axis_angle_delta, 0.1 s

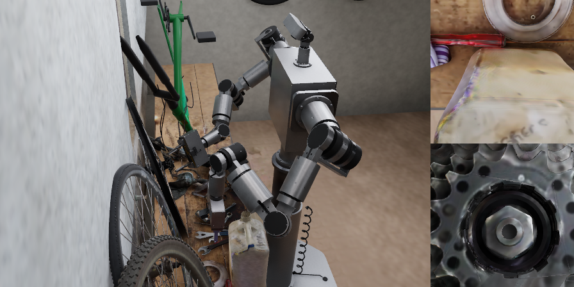R 511 59 326, 78 63 -5, 34 -34 88, 73. L 387 437 303, 4 -1 -100, -1 -100 1, 78. Camera 510 1555 1432, -9 -82 -56, -99 11 0

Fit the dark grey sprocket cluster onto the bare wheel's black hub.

right position: 0.6 0.2 -0.1; rotation: -0.72 -0.65 0.24 0.3; gripper: 3.3
left position: 0.0 0.0 0.0; rotation: -0.07 -0.91 -0.42 0.1
